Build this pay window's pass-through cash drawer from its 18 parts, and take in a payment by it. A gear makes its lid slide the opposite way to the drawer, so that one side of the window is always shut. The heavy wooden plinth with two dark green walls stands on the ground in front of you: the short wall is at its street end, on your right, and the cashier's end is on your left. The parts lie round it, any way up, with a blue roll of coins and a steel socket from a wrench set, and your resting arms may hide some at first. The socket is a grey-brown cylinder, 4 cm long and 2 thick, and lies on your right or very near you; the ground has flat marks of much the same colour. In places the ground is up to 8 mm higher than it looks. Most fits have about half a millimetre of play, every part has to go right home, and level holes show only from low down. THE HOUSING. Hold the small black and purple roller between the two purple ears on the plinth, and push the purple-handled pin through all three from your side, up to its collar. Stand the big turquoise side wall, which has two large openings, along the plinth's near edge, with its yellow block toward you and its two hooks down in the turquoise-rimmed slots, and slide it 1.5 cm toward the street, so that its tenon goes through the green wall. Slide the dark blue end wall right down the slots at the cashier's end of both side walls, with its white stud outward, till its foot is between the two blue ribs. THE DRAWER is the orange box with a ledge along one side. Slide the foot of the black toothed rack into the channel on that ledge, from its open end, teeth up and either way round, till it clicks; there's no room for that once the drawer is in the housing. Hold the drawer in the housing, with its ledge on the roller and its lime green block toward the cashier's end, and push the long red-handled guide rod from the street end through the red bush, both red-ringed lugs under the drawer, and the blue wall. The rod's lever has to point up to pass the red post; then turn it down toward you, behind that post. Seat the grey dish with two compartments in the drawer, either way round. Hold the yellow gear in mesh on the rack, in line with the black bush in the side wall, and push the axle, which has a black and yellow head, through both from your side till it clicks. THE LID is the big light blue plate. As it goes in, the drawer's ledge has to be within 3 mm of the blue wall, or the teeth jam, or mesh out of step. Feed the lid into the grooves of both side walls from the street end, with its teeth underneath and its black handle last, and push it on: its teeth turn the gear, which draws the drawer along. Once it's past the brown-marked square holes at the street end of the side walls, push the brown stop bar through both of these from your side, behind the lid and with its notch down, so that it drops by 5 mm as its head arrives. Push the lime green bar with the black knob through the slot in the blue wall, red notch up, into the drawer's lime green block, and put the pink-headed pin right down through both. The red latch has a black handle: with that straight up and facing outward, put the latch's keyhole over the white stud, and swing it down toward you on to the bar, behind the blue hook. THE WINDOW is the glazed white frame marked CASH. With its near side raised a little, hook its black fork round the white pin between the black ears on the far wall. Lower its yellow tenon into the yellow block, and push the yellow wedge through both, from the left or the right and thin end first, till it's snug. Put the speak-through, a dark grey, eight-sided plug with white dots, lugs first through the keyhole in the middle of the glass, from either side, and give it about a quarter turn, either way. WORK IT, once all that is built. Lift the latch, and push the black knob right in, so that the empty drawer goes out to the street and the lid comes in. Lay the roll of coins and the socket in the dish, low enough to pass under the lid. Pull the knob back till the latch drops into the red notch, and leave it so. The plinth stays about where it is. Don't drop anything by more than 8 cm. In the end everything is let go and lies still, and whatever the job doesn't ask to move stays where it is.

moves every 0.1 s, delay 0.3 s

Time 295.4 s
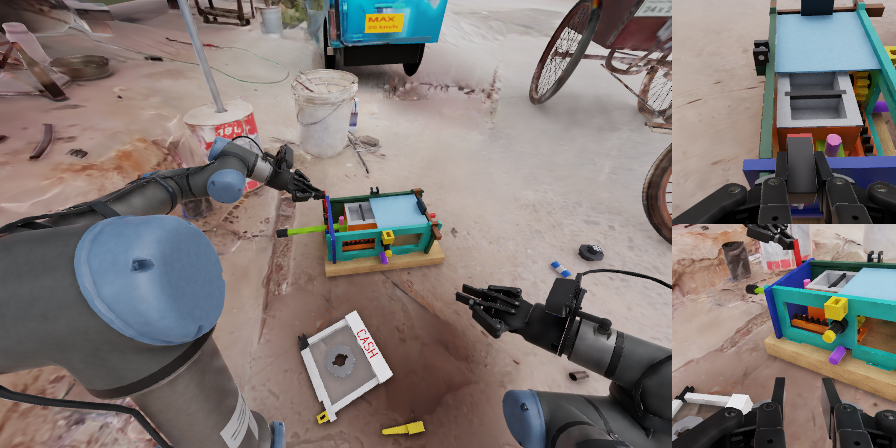C549 R565623309434538564574517566027 L482627396579561512512504401019

L501501492508500501490
L500502492508500501490
L500501494505500501490
L500501497
